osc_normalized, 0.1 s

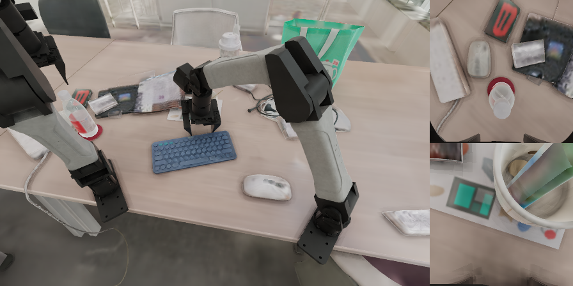R 253 76 16, 29 15 -94, 34 -94 -4, 73. L 177 465 225, 26 23 -94, 67 -74 0, 55. Camera -218 -49 542, 63 10 -77, 16 -99 0

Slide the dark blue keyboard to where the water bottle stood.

[-0.009, -0.007, -0.002, -0.006, 0.010, -0.012, -0.98, 0.000, 0.000, 0.000, 0.000, 0.000, 0.000, -0.50]
